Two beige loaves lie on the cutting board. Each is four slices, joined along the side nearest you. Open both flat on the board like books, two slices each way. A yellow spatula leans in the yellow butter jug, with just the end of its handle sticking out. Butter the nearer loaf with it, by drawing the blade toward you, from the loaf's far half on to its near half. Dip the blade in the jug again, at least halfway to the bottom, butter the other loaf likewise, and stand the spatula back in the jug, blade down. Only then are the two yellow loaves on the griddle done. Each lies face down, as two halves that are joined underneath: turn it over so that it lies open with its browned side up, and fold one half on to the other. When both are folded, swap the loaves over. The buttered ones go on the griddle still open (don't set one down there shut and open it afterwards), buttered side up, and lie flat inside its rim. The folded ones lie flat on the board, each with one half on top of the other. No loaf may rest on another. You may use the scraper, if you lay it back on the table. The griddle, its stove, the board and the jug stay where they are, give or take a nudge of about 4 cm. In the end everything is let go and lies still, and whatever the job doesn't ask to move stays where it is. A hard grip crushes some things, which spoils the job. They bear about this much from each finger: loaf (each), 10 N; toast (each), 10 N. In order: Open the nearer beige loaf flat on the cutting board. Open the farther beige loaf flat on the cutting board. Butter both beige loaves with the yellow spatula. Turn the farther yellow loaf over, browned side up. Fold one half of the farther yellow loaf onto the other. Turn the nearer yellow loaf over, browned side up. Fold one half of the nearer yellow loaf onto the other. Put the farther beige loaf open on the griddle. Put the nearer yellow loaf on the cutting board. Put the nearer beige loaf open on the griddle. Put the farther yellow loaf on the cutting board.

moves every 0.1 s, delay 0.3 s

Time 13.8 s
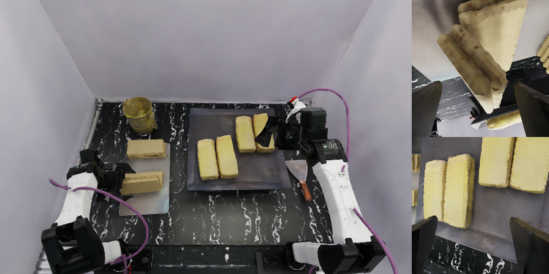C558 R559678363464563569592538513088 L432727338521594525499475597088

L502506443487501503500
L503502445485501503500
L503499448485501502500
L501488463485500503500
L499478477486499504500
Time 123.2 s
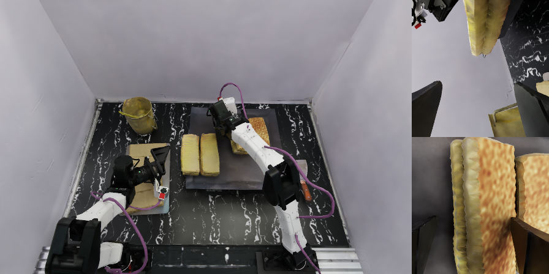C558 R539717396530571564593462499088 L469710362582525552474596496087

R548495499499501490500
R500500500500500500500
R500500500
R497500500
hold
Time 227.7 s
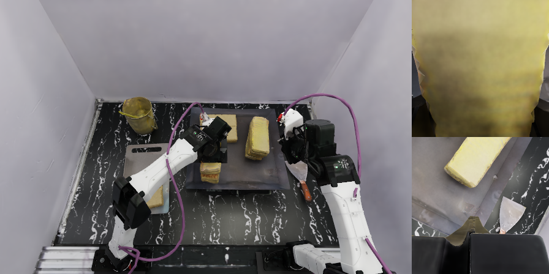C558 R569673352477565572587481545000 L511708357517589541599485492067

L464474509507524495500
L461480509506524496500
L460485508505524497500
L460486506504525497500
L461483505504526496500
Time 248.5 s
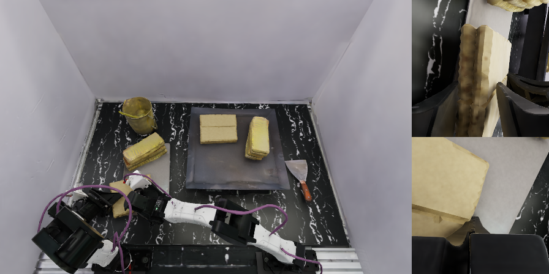C558 R452743341474556579577463552000 L419738332541538583540411521042

R500502500 L509479503511505492494
R500502500 L508481502510505493494
R500502500 L507484502508504494494
R500502499 L504489501506502496494
R500502500 L498493502504501499494
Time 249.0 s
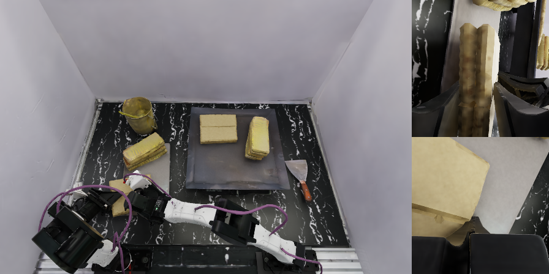C558 R452743341474556579577463552000 L421734333544531584536408515036

R500502500 L497495502504500501494
L496497502503500502494
R501502500 L496497502503500502494
R501502500 L497497501502500502495
L497497501502500502507
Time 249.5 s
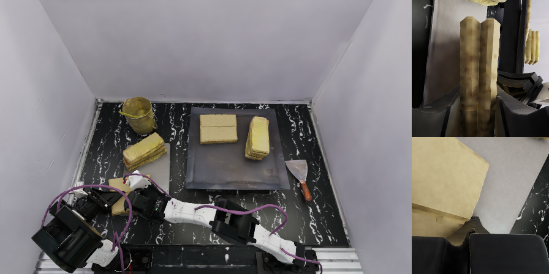C558 R452743341474556579577463552000 L423732333549525584530405511029

R501502500 L498498501
R502502500 L499498501
R502502500
R502502500
R502502500
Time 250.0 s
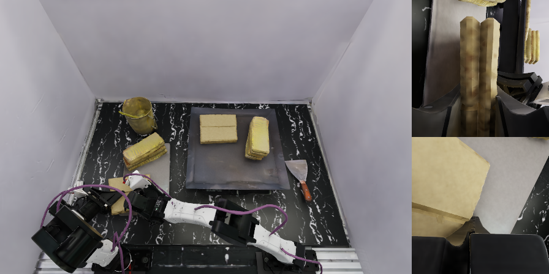C558 R452743341473555579577464552000 L423731333549524584531405509028

R502502500
R502502500
R502502500
R502502500
R502502500
R502502500
R502502500
R502502501
R503496500
R504490499
R507476498
R510461496
R511460496
R514447495500501500506
R515432496502502502506
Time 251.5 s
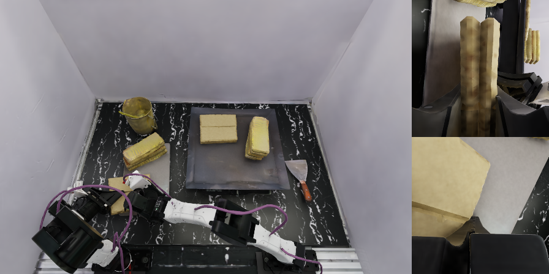C558 R451743341473556579577464552000 L422731333549524584532406509028

R515422501504504503506
R512423508507505505508
R511429516509507506507
R517424520509510507505 L499498499499499499500
R517429521510510507500 L499498499
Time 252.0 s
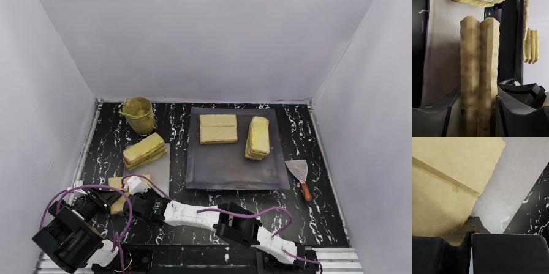C558 R453739332472565571572465560003 L423731333549523584532405507028

R515430522510510507500 L499498499
R512433524511509507500
R516424521511510507500 L499496500
R517428522511510507500 L499496499
R517430522511509506500 L499497500
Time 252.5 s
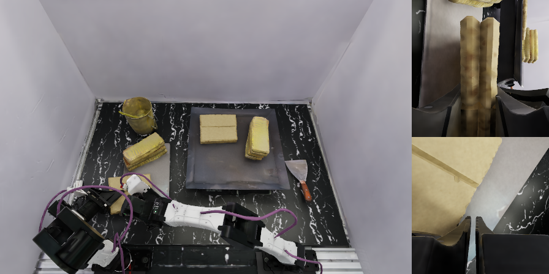C558 R454735331472566570573467560007 L423730333549522584532405507028

R514433524512509507500 L499499499
R518424521511510507500 L499497499498499497500
R518427522511510507500 L499497499498499497500
R518429522512510507500 L499497499
R516433524512509507500 L499499499
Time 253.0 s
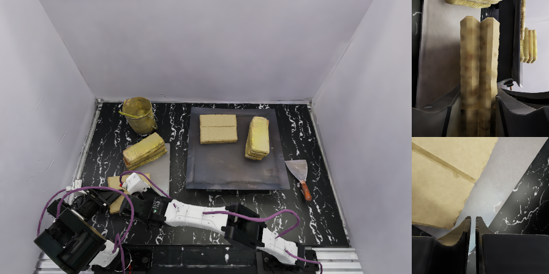C558 R455731330473566570574467559007 L423729333549522584532405507028

R517436524512509507500 L499499499
R524417519511511507507 L498480501499499496500
R524417519511511507507 L498480501499499496500
R522419520512511507505 L498483501500499497500
R520428523513510507500 L500494499499500496500
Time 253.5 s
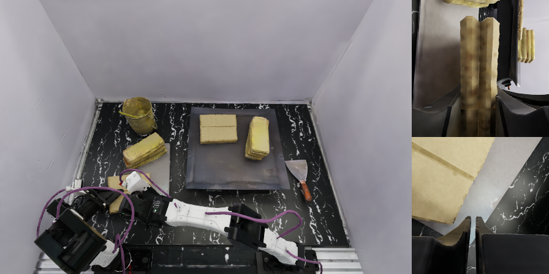C558 R456727329474567570575468559007 L423727333550522584530405507028

R528419519512512506500 L502484499497500492500
R528425520512512505506 L501485500498500493500
R526427522512511505506 L500486501499500495500
R525437524513510505505 L501494500499500497500
R538426521512512504500 L505478506498499496500
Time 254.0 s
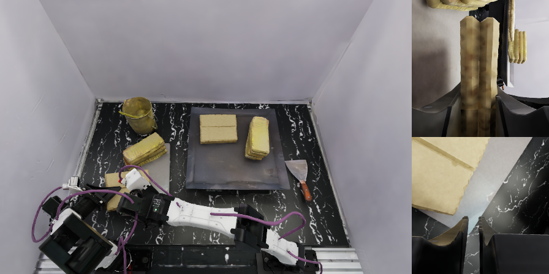C558 R457718327474567569577471557014 L422721334550520584528404506028

R536427522512512505500 L504479507498499497500
R534428523513512505500 L502482506
R527432525514511507500 L499494504
R537421521513512507500 L500481511497499497500
R536426522513512505506 L500482511
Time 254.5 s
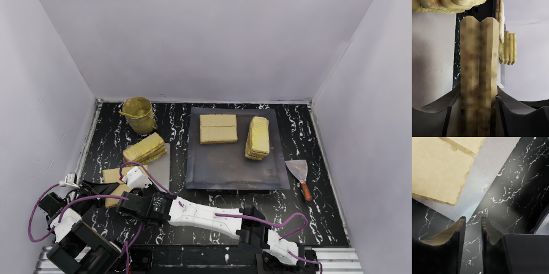C558 R460711325476568569579473555019 L423712335550517585526403504028

R534427522513511506506 L499484510
R529433524514510506500 L495494507499498502500
R542437525514511505500 L497489510497498501500
R540443525514511504500 L498491509498498502500
R538445525514511504500 L497493509498498503500
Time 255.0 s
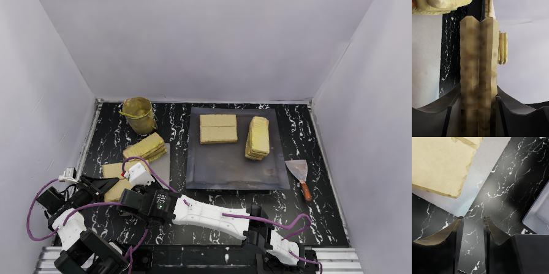C558 R462704324476568569581475553025 L424706337551515584522403504028

R545441527513512505500 L497486512499497504500
R542449528513512504500 L496491511498497503500
R554447528512513503500 L498481516498497504500
R546448527513511504500 L495486514498496504500
R544451528513511503500 L494490513498495504500
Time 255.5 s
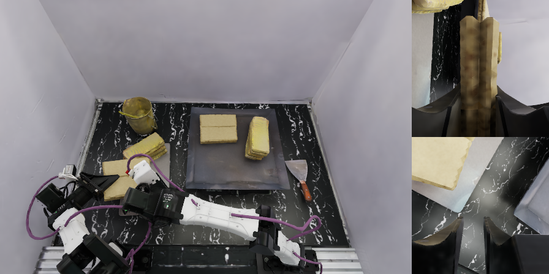C558 R468700322476569569582476552025 L426701338554514583519402505028

R551452531513512504506 L498490515498495504500
R561455533512514504506 L504488518498495505500
R557458533512514504505 L503490517498495505500
R558452533512514506500 L503485519499494506500
R546454531512512507500 L497489518499492506500
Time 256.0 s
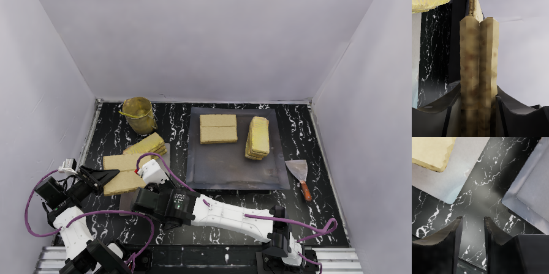C558 R477697321478569569583476551030 L429695340556514582518402505028

R555459529511512505506 L505490521500493506500
R561459529511513505506 L512492522500494506500
R568460529510514506500 L518492524501494506500
R556460527511512506500 L509496521501493506500
R543462525511511506500 L499498520501491506500
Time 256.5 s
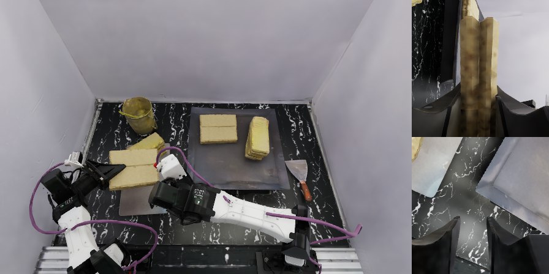C558 R489693324481569570586478546036 L436690343559516579519402505028

R544465524511511505506 L503503521501490506500
R554470524510512503506 L515505524501491506500
R568469525509513503505 L527506525502493507500
R559464525510512504500 L516506522502492506500
R548464522511510504500 L502508521502489505500
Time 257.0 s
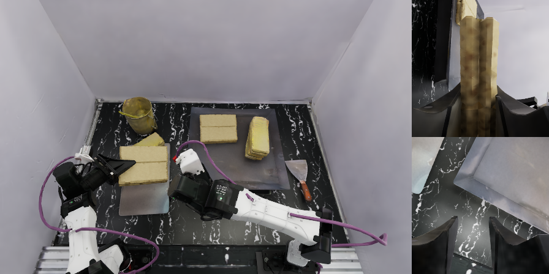C558 R499690325481569570589481542040 L443688345561518577521402506028

R549469520510510502506 L504509523502488505500
R559476520509510499506 L516511525503490506500
R570474522509512499500 L529513526503492506500
R564470521510511500500 L520512525503491505500
R564469518510510500506 L516511529503489505500
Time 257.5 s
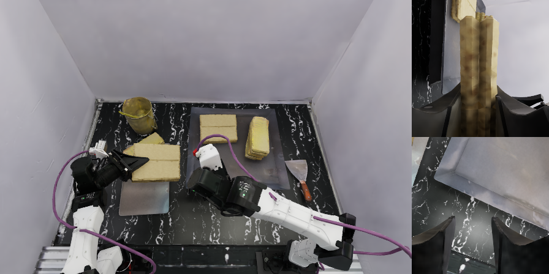C558 R512687327482570570592487537048 L456689348564520574524403505028

R566474516509510499506 L517509530504488505500
R573478516507511497505 L525508532505489506500
R565478515508510497500 L521504528506490505500
R564477513508509497506 L519500531507489504500
R565480511507509496505 L520495534509489504500
